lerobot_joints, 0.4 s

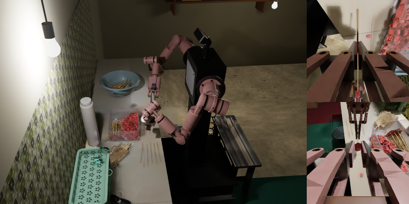R joints -64 79 71 -127 53 89 -13, 287 -21 186, 17 74 -65, 98 -21 1, 12. L joints -108 -110 105 -114 -34 112 -129, 313 99 87, -13 -63 -77, 98 -21 0, 2. Camera 444 1559 1282, -8 -82 -56, -99 10 0
{"right_j1.pos": -64.1, "right_j2.pos": 79.3, "right_j3.pos": 71.4, "right_j4.pos": -126.7, "right_j5.pos": 53.3, "right_j6.pos": 89.1, "right_j7.pos": -13.1, "right_grip.pos": 15, "left_j1.pos": -108.0, "left_j2.pos": -109.9, "left_j3.pos": 105.2, "left_j4.pos": -114.3, "left_j5.pos": -33.6, "left_j6.pos": 112.1, "left_j7.pos": -129.3, "left_grip.pos": 2}

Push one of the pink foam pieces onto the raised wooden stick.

{"right_j1.pos": -64.1, "right_j2.pos": 80.5, "right_j3.pos": 70.0, "right_j4.pos": -125.1, "right_j5.pos": 51.4, "right_j6.pos": 88.1, "right_j7.pos": -13.8, "right_grip.pos": 9, "left_j1.pos": -108.0, "left_j2.pos": -109.9, "left_j3.pos": 105.2, "left_j4.pos": -114.3, "left_j5.pos": -33.6, "left_j6.pos": 112.1, "left_j7.pos": -129.3, "left_grip.pos": 0}
